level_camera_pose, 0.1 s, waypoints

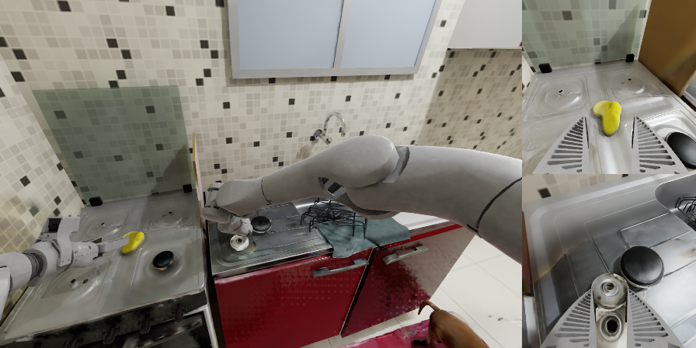R -74 595 592, 8 84 54, 98 2 -18, 53. L -475 520 475, 0 59 81, 100 -1 1, 78. Base. Camera 616, 0 50 87, 100 0 0
R482649398508584554598502482053 L381630369500559581600499501078 B500500500

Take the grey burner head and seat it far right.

R481648397508583555598502483041 L381630369499559581600500501078
